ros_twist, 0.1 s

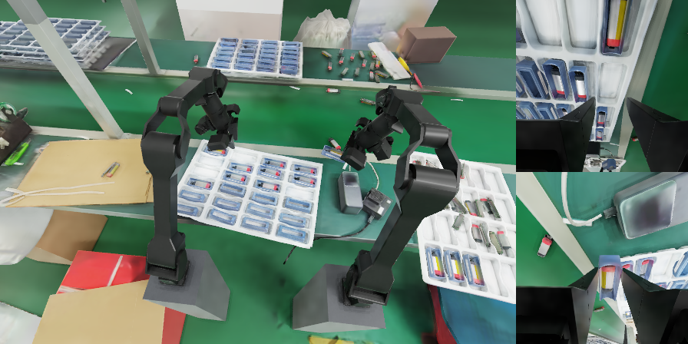R 391 -225 102, 10 35 -93, -93 36 3, 22. L 415 141 88, -5 -34 -94, 100 -7 -3, 37. Camera -121 5 700, 57 6 -82, 10 -99 0

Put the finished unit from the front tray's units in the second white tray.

right_twist: {linear: {x: -0.039, y: -0.296, z: 0.017}, angular: {x: 0.00, y: 0.00, z: -0.67}}
right_gripper: {position: 0.012}
left_twist: {linear: {x: 0.051, y: 0.249, z: -0.051}, angular: {x: -0.11, y: -0.04, z: -0.09}}
left_gripper: {position: 0.037}
